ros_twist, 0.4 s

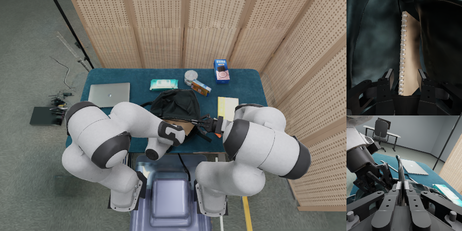R 324 -134 198, 27 94 -19, 94 -21 28, 5. L 317 -15 84, 69 -28 -67, 60 -30 74, 41. Camera -128 -40 1134, 46 3 -89, 5 -100 -1

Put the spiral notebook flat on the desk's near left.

right_twist: {linear: {x: 0.000, y: 0.000, z: 0.001}, angular: {x: 0.00, y: 0.00, z: 0.00}}
right_gripper: {position: 0.000}
left_twist: {linear: {x: 0.038, y: -0.020, z: -0.037}, angular: {x: 0.00, y: 0.00, z: -0.08}}
left_gripper: {position: 0.041}
